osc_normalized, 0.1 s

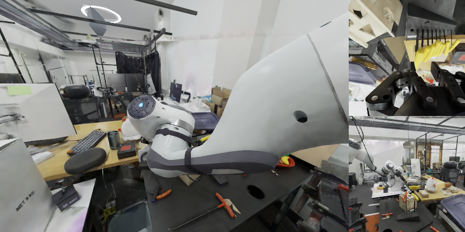R 741 278 241, 51 -43 -74, 53 84 -12, 33. Camera 324 529 564, 71 -61 -35, -65 -76 1

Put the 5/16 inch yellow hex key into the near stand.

[0.009, -0.006, -0.020, -0.002, -0.004, -0.007, 0.26]
